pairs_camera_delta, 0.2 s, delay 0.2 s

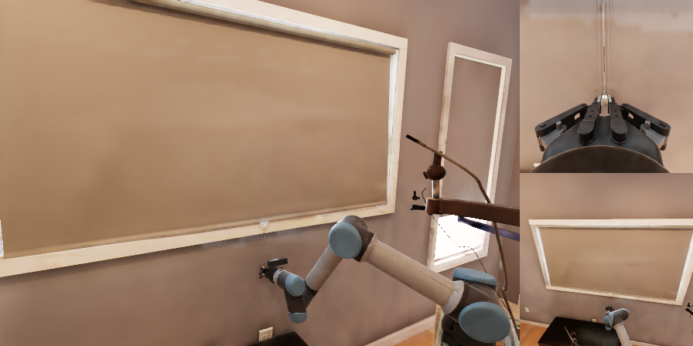R 24 482 1337, -43 9 90, 90 -4 43, 11. Camera 698, 1 -99 -13

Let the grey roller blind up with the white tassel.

position x=+1 y=+0 z=+2 rotation rx=+0.0 ry=+0.4 rz=+0.1 grip=-11
